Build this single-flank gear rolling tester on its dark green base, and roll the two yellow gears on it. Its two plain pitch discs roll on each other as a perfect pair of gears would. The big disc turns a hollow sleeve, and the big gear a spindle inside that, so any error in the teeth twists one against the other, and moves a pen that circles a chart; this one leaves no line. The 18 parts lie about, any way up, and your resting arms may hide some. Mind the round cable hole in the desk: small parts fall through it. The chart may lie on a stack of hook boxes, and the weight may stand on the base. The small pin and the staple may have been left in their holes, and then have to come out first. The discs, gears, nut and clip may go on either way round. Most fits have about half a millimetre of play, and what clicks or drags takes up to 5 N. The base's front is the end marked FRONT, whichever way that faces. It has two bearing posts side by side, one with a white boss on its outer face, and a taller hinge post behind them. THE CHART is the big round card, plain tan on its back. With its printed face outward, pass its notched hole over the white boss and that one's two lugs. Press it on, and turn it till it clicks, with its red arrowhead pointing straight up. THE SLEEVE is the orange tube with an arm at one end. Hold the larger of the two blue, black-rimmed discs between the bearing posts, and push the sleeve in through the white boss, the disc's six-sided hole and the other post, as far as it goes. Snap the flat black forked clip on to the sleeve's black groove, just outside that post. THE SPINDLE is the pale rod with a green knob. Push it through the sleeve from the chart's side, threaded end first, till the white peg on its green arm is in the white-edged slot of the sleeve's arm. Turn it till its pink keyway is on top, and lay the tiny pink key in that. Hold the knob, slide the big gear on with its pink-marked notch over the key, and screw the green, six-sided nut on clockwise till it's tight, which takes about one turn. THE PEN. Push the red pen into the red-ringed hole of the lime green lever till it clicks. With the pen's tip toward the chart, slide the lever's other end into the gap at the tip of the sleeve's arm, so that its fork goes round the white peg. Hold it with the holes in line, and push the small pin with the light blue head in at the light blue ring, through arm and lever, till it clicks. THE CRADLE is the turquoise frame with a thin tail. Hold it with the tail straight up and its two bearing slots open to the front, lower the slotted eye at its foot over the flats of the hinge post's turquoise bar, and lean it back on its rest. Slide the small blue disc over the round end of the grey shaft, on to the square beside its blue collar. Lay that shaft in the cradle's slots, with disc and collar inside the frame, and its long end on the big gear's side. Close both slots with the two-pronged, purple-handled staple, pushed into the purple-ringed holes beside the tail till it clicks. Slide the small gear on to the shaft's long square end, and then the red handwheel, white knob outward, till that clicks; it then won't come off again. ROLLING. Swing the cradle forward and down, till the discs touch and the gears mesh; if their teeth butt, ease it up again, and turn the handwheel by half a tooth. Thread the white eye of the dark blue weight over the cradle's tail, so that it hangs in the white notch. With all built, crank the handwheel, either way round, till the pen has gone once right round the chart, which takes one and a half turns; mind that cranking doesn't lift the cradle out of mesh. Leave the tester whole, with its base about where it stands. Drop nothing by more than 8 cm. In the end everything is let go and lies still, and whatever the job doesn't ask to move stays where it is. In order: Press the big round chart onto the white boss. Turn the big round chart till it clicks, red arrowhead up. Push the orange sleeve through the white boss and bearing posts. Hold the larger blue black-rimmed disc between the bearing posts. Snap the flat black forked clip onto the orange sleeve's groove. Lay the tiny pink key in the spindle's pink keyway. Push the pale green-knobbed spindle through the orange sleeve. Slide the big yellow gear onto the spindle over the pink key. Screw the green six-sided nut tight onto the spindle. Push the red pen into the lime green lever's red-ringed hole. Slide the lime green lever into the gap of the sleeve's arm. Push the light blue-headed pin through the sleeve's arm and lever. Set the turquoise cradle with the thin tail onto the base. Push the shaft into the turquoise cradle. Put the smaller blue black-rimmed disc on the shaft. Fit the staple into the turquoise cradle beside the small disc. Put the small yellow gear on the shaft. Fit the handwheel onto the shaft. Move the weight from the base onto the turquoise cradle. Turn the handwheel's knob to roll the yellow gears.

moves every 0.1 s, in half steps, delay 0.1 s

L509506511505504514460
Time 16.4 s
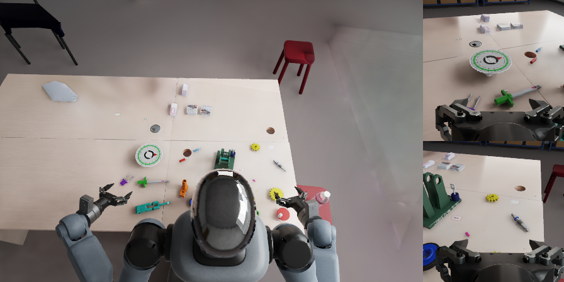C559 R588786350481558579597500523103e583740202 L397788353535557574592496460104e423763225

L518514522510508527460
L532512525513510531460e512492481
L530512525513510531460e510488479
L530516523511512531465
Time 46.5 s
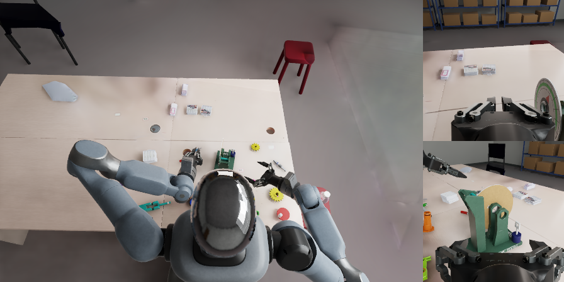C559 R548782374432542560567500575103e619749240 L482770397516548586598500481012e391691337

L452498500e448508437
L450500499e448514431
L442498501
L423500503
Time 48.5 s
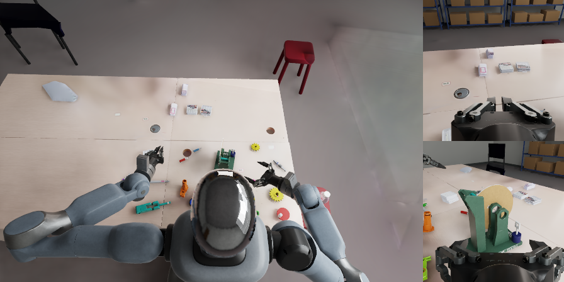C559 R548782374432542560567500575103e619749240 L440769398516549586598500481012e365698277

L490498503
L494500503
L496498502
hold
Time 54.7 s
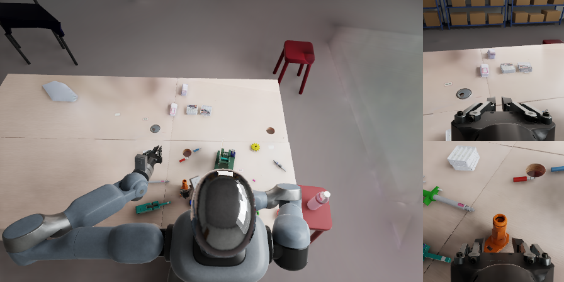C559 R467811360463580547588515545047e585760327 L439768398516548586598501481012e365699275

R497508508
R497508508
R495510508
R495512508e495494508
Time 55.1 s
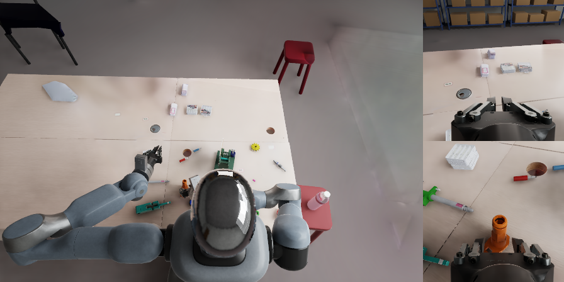C559 R466813361463580547588515544047e584760327 L439768398516548586598501481012e365699275

R498508504e497494510
R500502504500500500460
R500500500500500500460
R502500500500500500465
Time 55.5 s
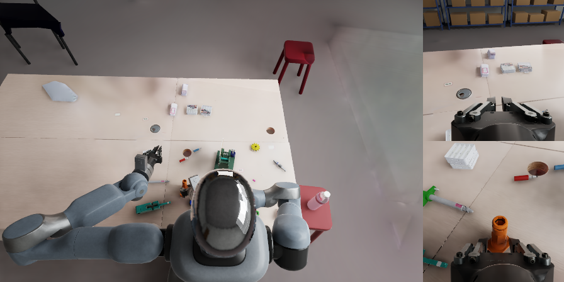C559 R466814362463580547588515545031e584760328 L439768398516548586598501481012e365699275

R502500500500500500475
R502500500500500500475
R502500500500500500475
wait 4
R502470500 L526490502500516504540
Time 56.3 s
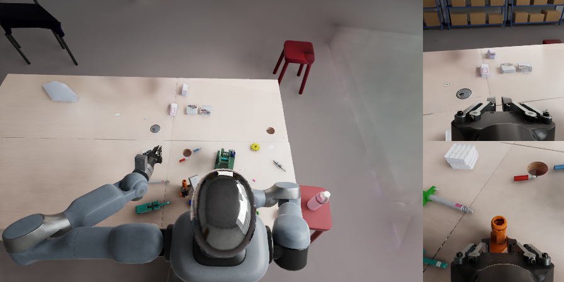C559 R466814362463580547588515545027e584759328 L439768398516548586598501481012e365699275

R502440500502498498490 L550482503501530508540
R496446504 L532482505503520506540
R506452505512486499490 L534484501501520506540
R522448502518476496490 L552480501499532506528
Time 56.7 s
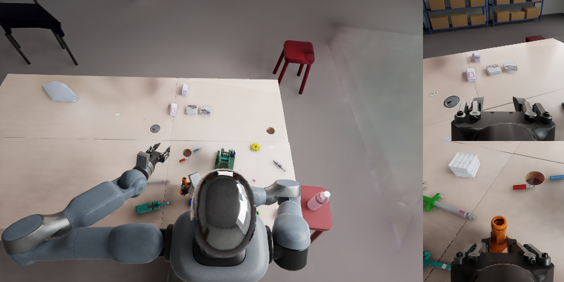C559 R466807362463580548588514545027e583758330 L445766398526549583595505468052e365699275

R528444505525472494490 L558472503501536508515
R524450500527472492490e547432533 L554472505503534510500
R524460498527472492490e543428534 L558474501503536508500
R522458502529472493490 L558474499501536508500
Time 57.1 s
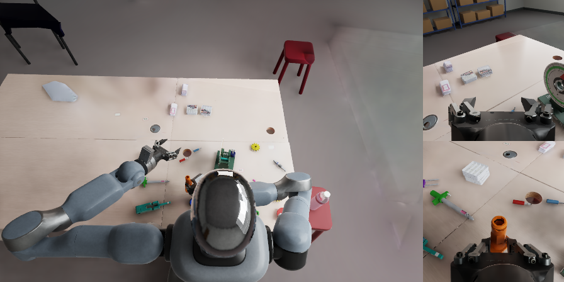C559 R472797363457573553577499564027e594747334 L459761398545551573581511442080e365698278

R522466500527474492490 L555476497501534510500
R516466496527476494490 L557472495503534508500
R518470498529476495490e530432519 L555474489501536508500
R516472496529474493490e528424523 L553474487501536510500
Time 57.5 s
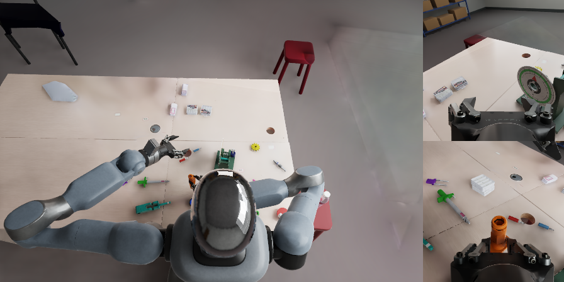C559 R477790364450563559564481575027e603736336 L471756396560554559562515423080e366695286

R518472500529474493490 L552474481503534510500e506496539
R514474495527476494490 L553476471503536508500e507500535
R514478497525478494490 L550480456499534506500
R512480497524478496490e522446502 L545480450499530508500
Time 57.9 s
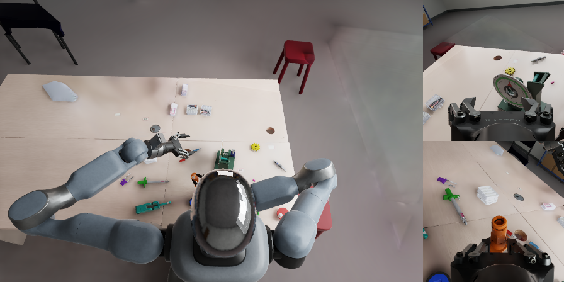C559 R480784364442553561548462579027e609723338 L482751390570558542538520410080e367693293

R510484499518484498490e514454503 L532484463501522506500
R510488497516486497490 L532484457502522504500
R506484499518482498490 L535484443501524506500
R510488499516484497490 L537482443501524506500
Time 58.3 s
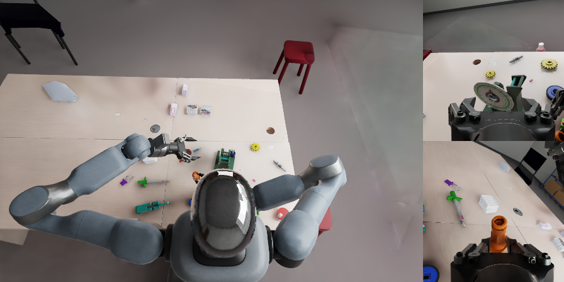C559 R481781363435546561539451578027e613716338 L488749382573561531523521405080e368692296

R510486501518484498490 L536484439502524504500
R510488499518484498490 L534484437502526504500
R510488503518484498490 L534482433501526506500
R508494503510490497490 L522488460502516504500e503504510
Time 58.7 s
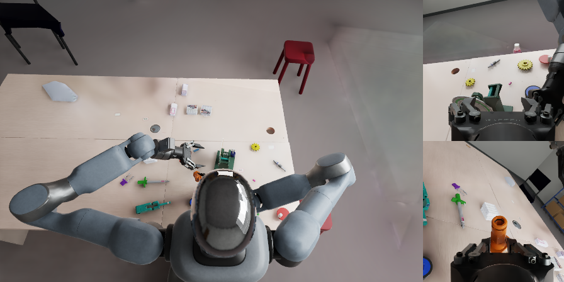C559 R483778362428539557527440575027e617708336 L496745368575564517503522403080e368690298

R510492505514488497490 L509496485e500508504
R510484501522478498490 L502502496
R518486504526474496490
R518484506527474494490
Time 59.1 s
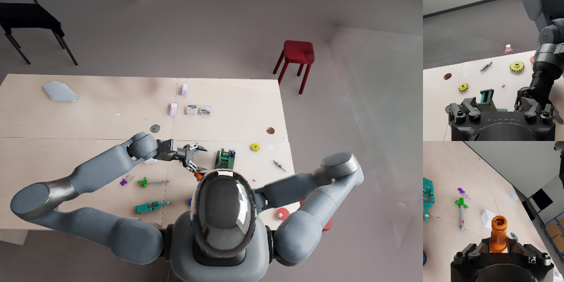C559 R484775362422533552518432571027e620703334 L498743365575564514498523403080e369690300

R518486506525474494490
R516482505526474496490e523476474
R517486508526474496490e523482472
R517486508524474496490
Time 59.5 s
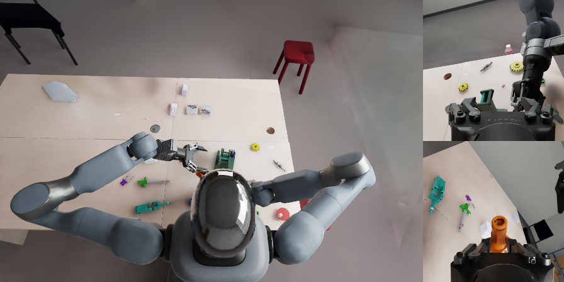C559 R487771361412526539501418557027e624695329 L498743365575564514498523403080e369690300

R517484510527474494490
R517484508527474494490
R517484508525474494490
R517486508525474494490
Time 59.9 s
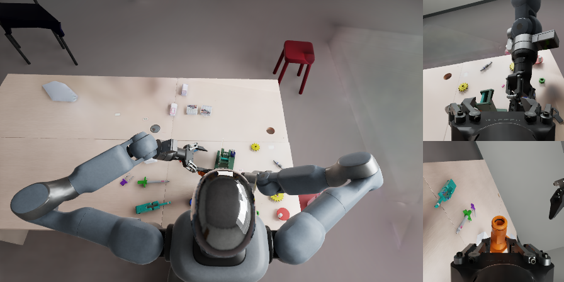C559 R490767361406522524489409540027e626690326 L498743365575564514498523403080e369690300

R517486510527474494490e505488492
R517486510527474494490e505492492
R515482511527474494490
R515480511527472494490
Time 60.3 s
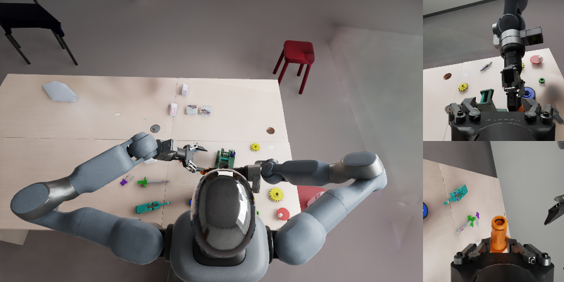C559 R494765360403523509479404519027e627687325 L498743365575564514498523403080e369690300

R513480509527472494490
R513482509527474494490
R513482509525474494490
R511480509525474494490
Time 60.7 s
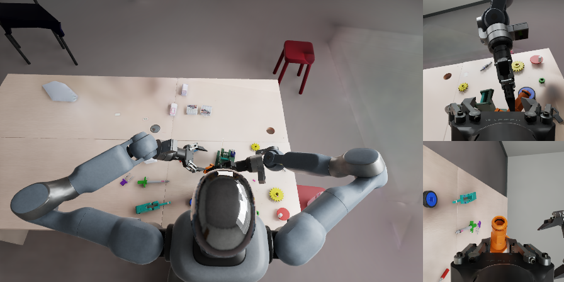C559 R497762360404527493473404496027e625683326 L498743365575564514498523403080e369690300

R511480509527474494490
R511482507527474492490
R511482509527474492490
R509480509529474495490
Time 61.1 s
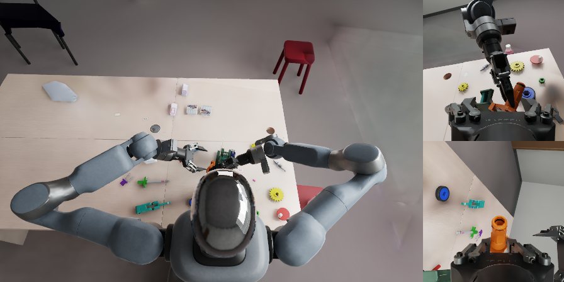C559 R500759360408535480471408473027e623678328 L498743365575564514498523403080e369690300

R509482509529474495490e470456515
R509482507527474492490e466448517 Le500488500
R511484507529474491490 Le500488500
R511486507529476493490
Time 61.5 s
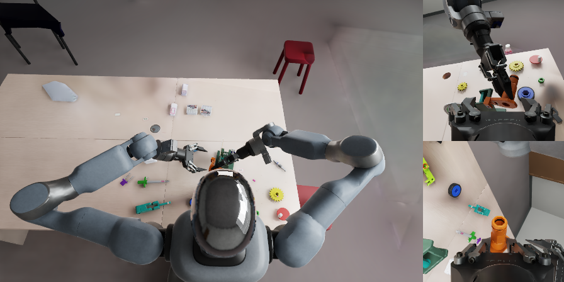C559 R502756361414543471474416453027e618672330 L498744365575564513498523403080e369689299

R507486507529476495490
R505484507527476494490e469458507
R501488506516486497490e471460507
R504492504516486496490
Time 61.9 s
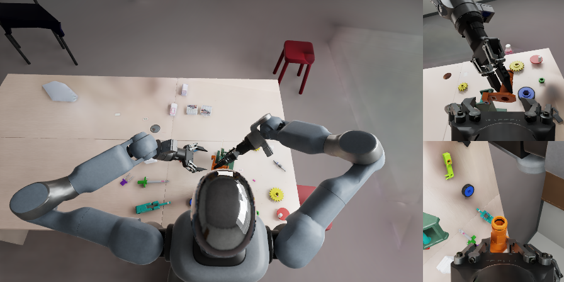C559 R504753362423554466481430432027e614665331 L498744365575564514498523403080e369689299

R508494503520480496490
R502488504518484498490
R499490506520484498490
R502492502526478496490
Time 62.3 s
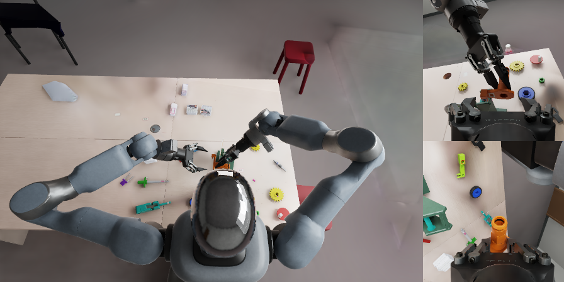C559 R506753362428561466487439422027e611660331 L498744365575564514498523403080e369689299

R498490500516484497490
R496492498504494500490
hold
hold
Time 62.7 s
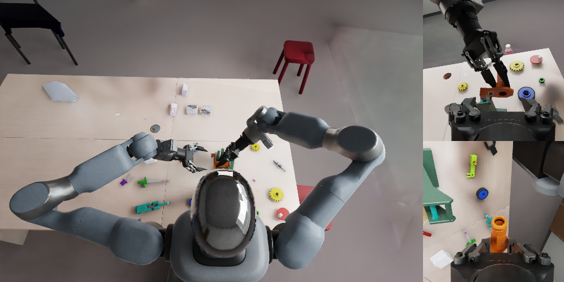C559 R506751363432565466492447415027e610658331 L498744365575564514498523403080e369689300

hold
L514512503500500498500
L524520506
L520522502
L516516503498500498500
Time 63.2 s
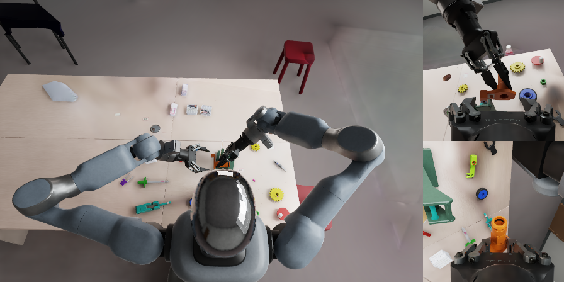C559 R506751363432565465493447415027e610658331 L501746365576564514498524403080e370688303

L514514503
L510514503
L506508503
L506508503
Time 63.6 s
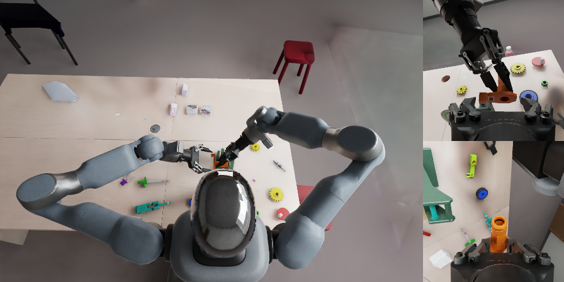C559 R506751363432565465493447415027e610658331 L504748366576563513498523403080e371688306

L508508503
L508508501
L506508501
L508510503
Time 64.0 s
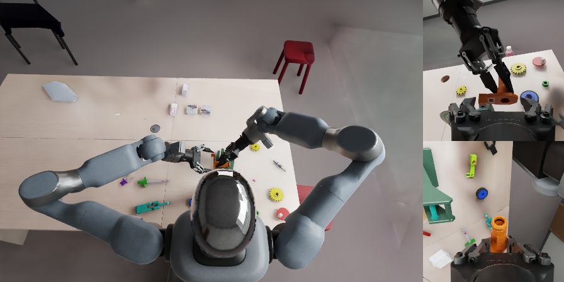C559 R506751363432565465493447415027e610658331 L505749366576563513498523403080e372687308

L504506502
L500502500500500500460
L498502502500500500460
L498502500500500500460
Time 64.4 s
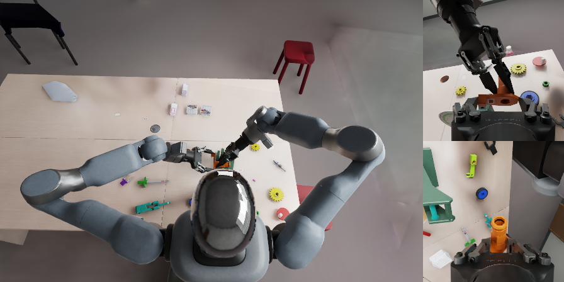C559 R506751363432565465493447415027e610658331 L506750366577563513498523403069e372687309

L500500500500498500460
L500500500500498500460
L498502502500500500460
hold
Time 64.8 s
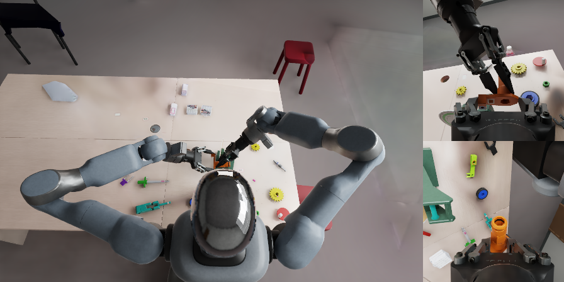C559 R506751363432565465493447415027e610658331 L506750366577563514498523403068e372687309

hold
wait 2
R500500500500500500514
R500500500500500500509
R500500500500500500507
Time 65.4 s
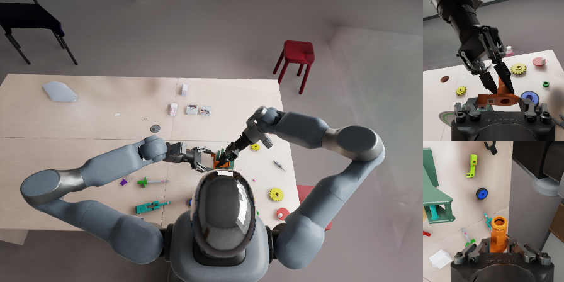C559 R506751363432565465493447415027e610658331 L506750366577563513498523403068e372687309

hold
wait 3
R521480512
R540462522
R556458527499510492540
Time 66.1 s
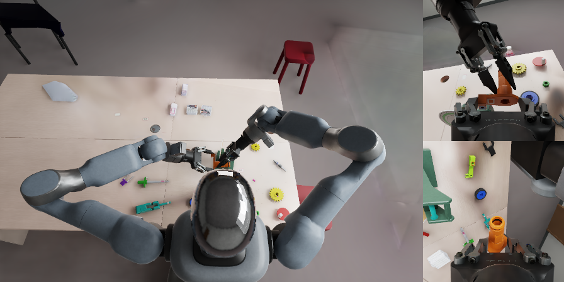C559 R507750362432564464494447416035e610657331 L506750367577563513498523403068e372688309

R560466520494520483540
R556484505492524479540
R547500494490528479526
R543520486488530481514e493456463
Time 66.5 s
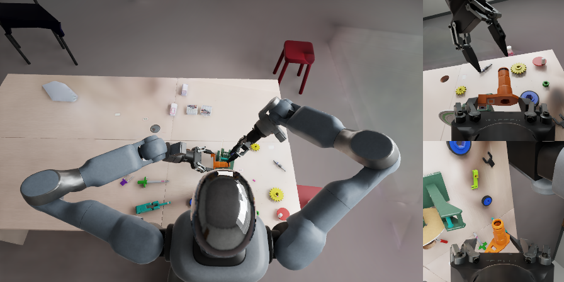C559 R520744367436571471475445420080e614652322 L506750367577563513498523403068e372688309

R542530484488530483506e485452466
R542546482488530481500
R536554479485532485500
R530562475485532487500
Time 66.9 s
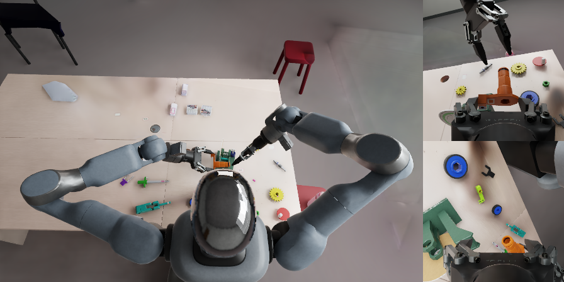C559 R527749365439576479454443432089e613645316 L506750367577563513498523403068e372688309

R526566474485532487500e474472498
R514538481491518493500e455460506
R518542484491518489500
R515556487489528489500
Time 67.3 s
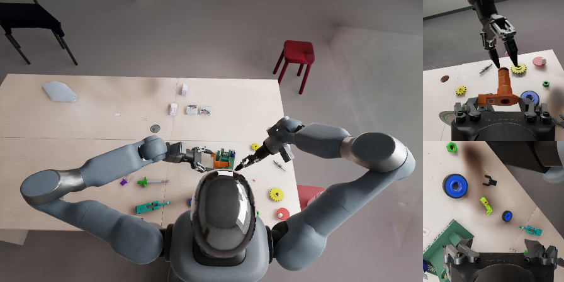C559 R532761362441579485435442450089e609641316 L506750367577563513498523403068e372688309

R518570476485532487500e462486525
R516570475483532486500e451484532
R516566477483530484500
R514562479483532486500
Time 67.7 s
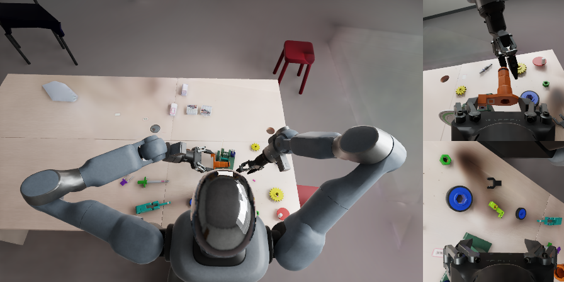C559 R535774360445583491421445473089e602639320 L506750367577563513498523403068e372688309

R512556481483530484500
R512556481483530484500e456500536
R510552483483530484500
R514550481484530482500
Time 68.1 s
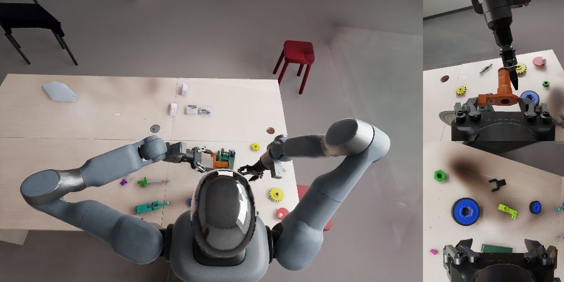C559 R537785358452588493412452499089e595639327 L506750367577563513498523403068e372688309

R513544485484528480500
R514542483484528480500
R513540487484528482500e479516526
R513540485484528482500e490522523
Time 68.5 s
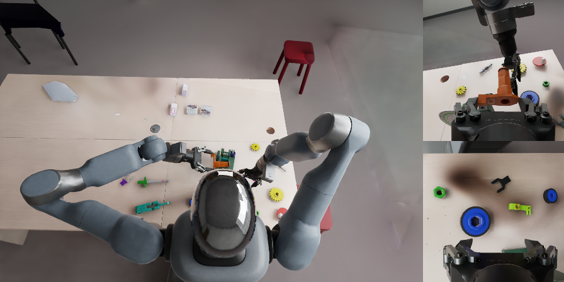C559 R539794355463592492409466525089e586640333 L506750367577563513498523403068e372688309

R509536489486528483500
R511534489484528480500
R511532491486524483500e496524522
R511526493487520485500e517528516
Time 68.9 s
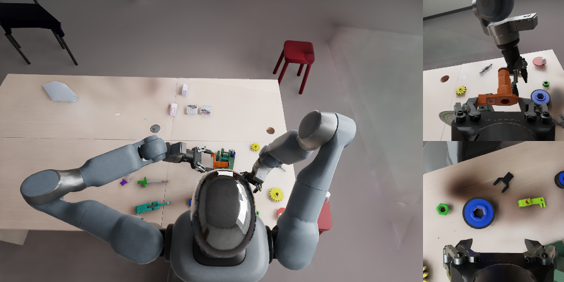C559 R541800353472595488413480545089e581643338 L506750367577563513498523403068e372688309

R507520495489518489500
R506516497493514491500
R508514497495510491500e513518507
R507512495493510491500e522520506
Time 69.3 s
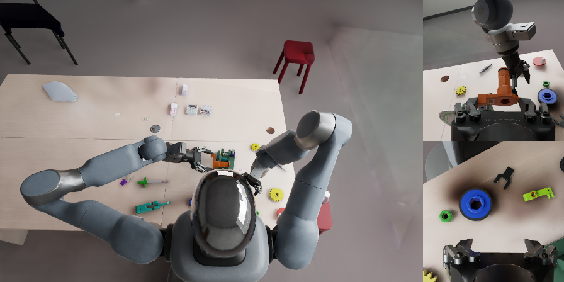C559 R544805351480597484419493558089e582648341 L506750367577563513498523403068e372688309

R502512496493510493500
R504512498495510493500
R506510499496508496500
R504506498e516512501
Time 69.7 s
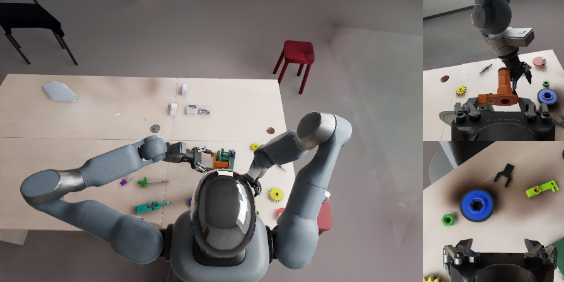C559 R544808350483597481423499564089e584651343 L506750367577563513498523403068e372688309

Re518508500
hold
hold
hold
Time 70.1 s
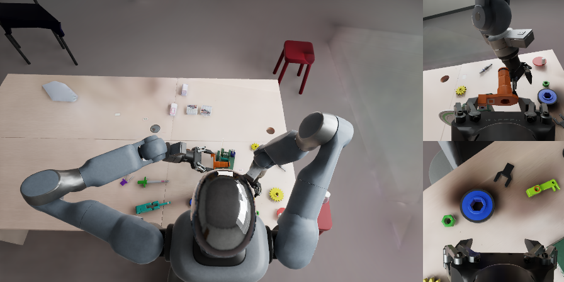C559 R545808350483597480424500565089e585652343 L506750367577563513498523403068e372688308

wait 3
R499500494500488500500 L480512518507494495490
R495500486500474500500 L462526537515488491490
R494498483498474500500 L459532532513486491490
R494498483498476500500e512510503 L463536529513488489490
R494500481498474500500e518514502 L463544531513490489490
